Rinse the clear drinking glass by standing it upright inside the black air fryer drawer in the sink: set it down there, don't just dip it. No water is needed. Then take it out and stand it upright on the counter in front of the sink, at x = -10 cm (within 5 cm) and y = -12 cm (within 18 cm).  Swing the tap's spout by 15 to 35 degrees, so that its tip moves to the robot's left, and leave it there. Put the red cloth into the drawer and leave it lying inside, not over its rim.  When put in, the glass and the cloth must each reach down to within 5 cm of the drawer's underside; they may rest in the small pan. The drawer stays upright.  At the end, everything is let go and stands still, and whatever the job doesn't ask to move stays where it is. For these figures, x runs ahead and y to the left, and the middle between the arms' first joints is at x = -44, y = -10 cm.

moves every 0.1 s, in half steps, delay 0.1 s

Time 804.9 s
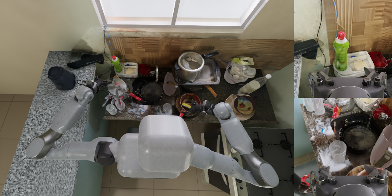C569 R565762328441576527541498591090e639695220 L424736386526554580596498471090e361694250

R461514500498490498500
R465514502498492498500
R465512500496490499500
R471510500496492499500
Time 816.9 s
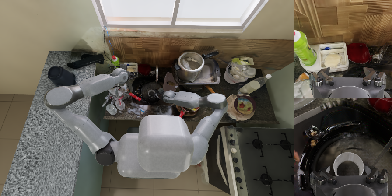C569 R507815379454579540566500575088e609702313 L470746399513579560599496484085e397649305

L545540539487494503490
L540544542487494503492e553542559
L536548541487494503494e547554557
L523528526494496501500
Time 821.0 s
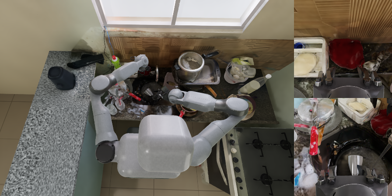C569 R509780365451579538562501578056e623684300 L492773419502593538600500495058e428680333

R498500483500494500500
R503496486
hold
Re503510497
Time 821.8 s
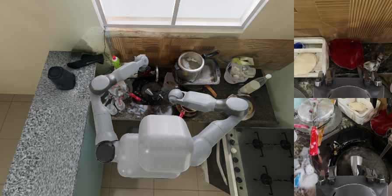C569 R509780364451579538561501579056e624684299 L492773419502593538600500495058e428680332

R520486482500500500507 L501500496500510498500
R540472466500500500507 L502500492502522498500
R549466462500500500505 L501500488502524498500
R553466463500500500509e540472431 L505500485503524497500
R556466461500502500509e537472424 L505500485505524497500
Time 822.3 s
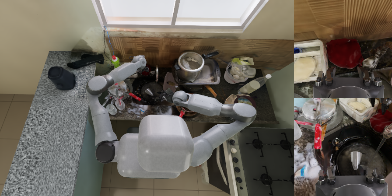C569 R516775357451579537560501580062e630683290 L492773418509592539598499481058e424679331

R555464465502502500506 L503500484505524497500e486466491
R555468465502498500508 L506502483503526497505e496456491
R559472464500496500507 L496500489504526501505
R561472466500496502505e530516400 L499502487502524500500
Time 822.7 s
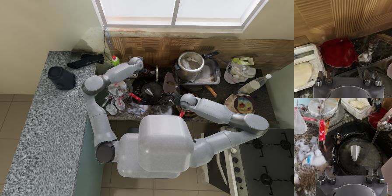C569 R527769349450579536559500581073e637681273 L493773416518590540593497463060e420674329

R560476468502490502506e527524397 L501500486502524498500
R564478469502486500505 L503500486505524497500e502460490
R566478472500486500500 L502502484503524497500e510450492
R565480473502486502506 L497502485504524501500
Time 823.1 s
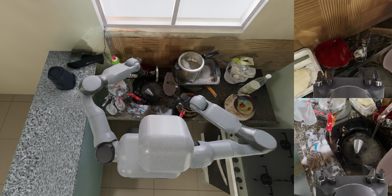C569 R538765340447580529549500587079e642687254 L494773414527588538585496447062e418670328

R567484476502486502505 L499502487504524499500
R565484475502486502500 L503502486503524497500e510472494
R566482478502486502506 L501502488502524498505e517466496
R567482474502484502505 L499504487504526501505
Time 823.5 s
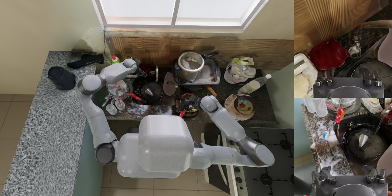C569 R551763333443580521536501593085e642698239 L494773411535587535574497433063e419665326

R567484476502486500500 L501504488504524499500
R539492488 L499506485505528497500
R514498501 L502506482505534497500e507488497
Re502486498 L500508482504534499500e514488501
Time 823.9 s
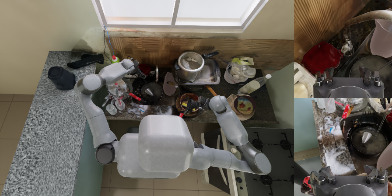C569 R560760329441579517528500596088e641704231 L495773408544585530558499418067e419663326

Re502484500 L502508484505534503500
R502502498 L504510482503536505505
L504512480503536507505
L504516482505536507505
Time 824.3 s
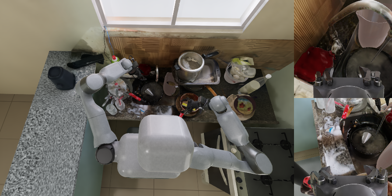C569 R561760329441579518529500596088e641703231 L495775404549585520534502406069e422662327

L506518481503536507500
L506520481503536507500
L506518481503536507500e514520509
L505520479503536507500e510522510
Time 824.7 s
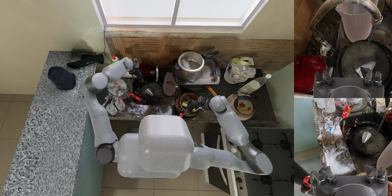C569 R561760329441579517529500596088e641702231 L496778400548587509508506400073e427664329

L511518480503536505500
L511518480503536507500
L508518481503536507500
Re502488500 L506520481503536507505
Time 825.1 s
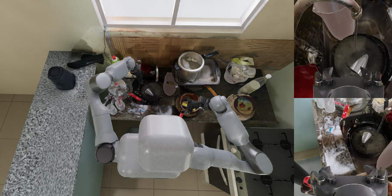C569 R561760329441579517529500596088e641702231 L498782396546589498480508402073e431667331

Re502486500 L504522480505536507505e514524509
R501504496 L506522481505536507505e512528509
L512520482501534504500
L513532480503536507500
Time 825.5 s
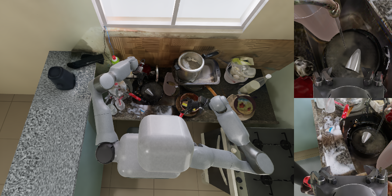C569 R561760329442579517529500596088e641701231 L498786392539591490455509411078e434672332

L513542478503534507500
L508532483501520504500e507532508
L502528490499512504500e495534505
L508526492500512500500
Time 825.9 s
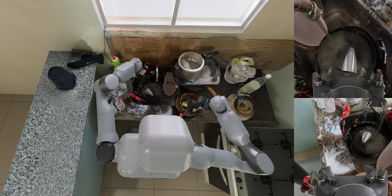C569 R561761329442579517529500596088e641701231 L499793389533593484438509422079e439677334

L510528490500512500500
L508522492500510502500
L503520495502508502500
L501516494500506502500e491526502
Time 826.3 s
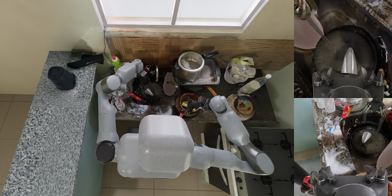C569 R561761329442579517529500596088e641700231 L501797388531593482432509427079e440681335

Re502488502 L502514492500506502500e487530501
Re502488502 L507512495
L505512495500504500500
L503514495500506500500
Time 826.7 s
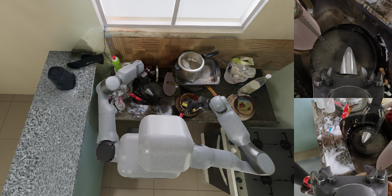C569 R561760329441579518529500596088e641699231 L501800388529594482430508429079e439685335

L505508495
L503504497e496512499
Le496510499
hold
